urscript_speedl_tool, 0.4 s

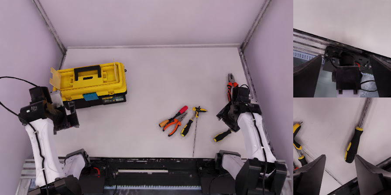R 340 876 360, 21 93 30, 68 8 -73, 55. L -364 779 307, -10 94 32, 95 0 30, 88. Camera 975, -3 87 50, 100 3 0

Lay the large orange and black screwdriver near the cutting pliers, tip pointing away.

speedl(in_tool([-0.019, 0.008, 0.032, -0.01, 0.03, 0.05]), a=5) # right
rq_move(98) # right
speedl(in_tool([0.000, 0.000, 0.000, 0.00, 0.00, 0.00]), a=5) # left
rq_move(1) # left
